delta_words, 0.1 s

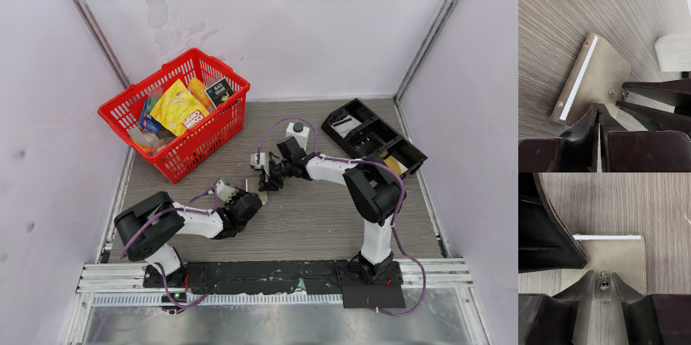R -22 900 468, -82 57 -4, -4 1 100, 20. L -50 914 437, 7 51 86, 61 -71 37, 0. Camera 952, -3 86 50, 100 3 0

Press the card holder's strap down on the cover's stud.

R left 6 down 4 cw 1 tipright 1 close 3 L right 10 down 7 near 12 tipnear 3 cw 3
